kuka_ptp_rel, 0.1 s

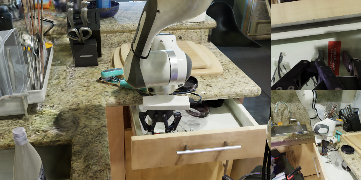R joints -10 31 -8 -130 17 152 10, 464 -151 -108, -11 10 -99, 69 73 0, 37. Camera -43 433 502, 64 -60 -49, -68 -73 0

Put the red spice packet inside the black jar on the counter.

PTP_REL {A1 0.03, A2 0.03, A3 -0.03, A4 0.04, A5 0.04, A6 -0.02, A7 -0.06}
GRIP(36.2)
